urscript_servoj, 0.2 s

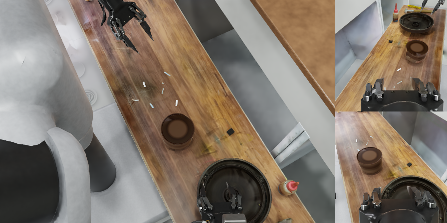R joints -100 37 37 104 12 0 -49, 279 -250 135, 30 65 -70, 92 -40 2, 58. L joints 96 -45 -38 -116 -6 13 55, 282 186 180, 29 -66 -69, -93 -38 -3, 58. Camera 106 -327 995, 17 34 -93, 90 -44 0
servoj([-1.7467, 0.6543, 0.6470, 1.8152, 0.2044, -0.0024, -0.8573]) # right
rq_move(86) # right
servoj([1.6762, -0.7823, -0.6596, -2.0318, -0.1032, 0.2355, 0.9583]) # left
rq_move(88) # left

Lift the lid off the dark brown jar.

servoj([-1.6798, 0.6346, 0.5802, 1.8279, 0.1773, -0.0137, -0.8814]) # right
rq_move(88) # right
servoj([1.5867, -0.7744, -0.5460, -2.0178, -0.0630, 0.2488, 0.9686]) # left
rq_move(90) # left
